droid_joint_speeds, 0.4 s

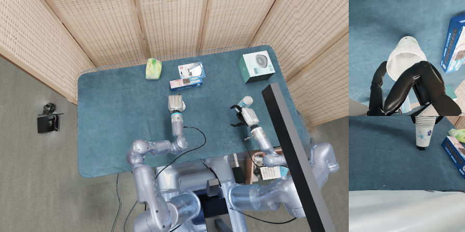R joints 20 -86 9 -92 -69 67 0, 384 -234 101, 26 81 -52, 96 -14 26, 86, tips -25 76 136, -33 146 142, -36 73 93, -45 82 72, -60 80 61. L joints -70 -104 -24 -81 11 72 68, 498 63 100, 13 -47 -87, 97 -10 20, 71, tips 33 78 131, 46 139 137, 41 79 82, 52 86 67, 65 83 53. Camera 139 135 1113, 28 -4 -96, -15 -99 -1

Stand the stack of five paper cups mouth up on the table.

[0.27, -0.24, 0.15, 0.20, 0.24, -0.30, 0.22, 0.20, 0.000, 0.000, 0.000, 0.000, 0.000, 0.000, 0.000, 0.000, 0.000, 0.000, 0.000, 0.000, 0.000, 0.000, 0.000, -0.53, -0.15, 0.00, 0.23, -0.42, 0.03, 0.65, 0.33, 0.000, 0.000, 0.000, 0.000, 0.000, 0.000, 0.000, 0.000, 0.000, 0.000, 0.000, 0.000, 0.000, 0.000, 0.000]
